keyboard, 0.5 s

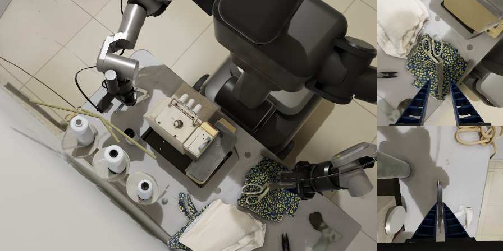R -244 1348 453, -8 99 -11, -79 0 61, 11. L 343 1295 140, -43 90 -2, -5 0 100, 39. Camera 1410, 0 97 26, 100 0 0

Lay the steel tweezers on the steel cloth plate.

R> d19 r40 w4 k9 q8 j3 x11
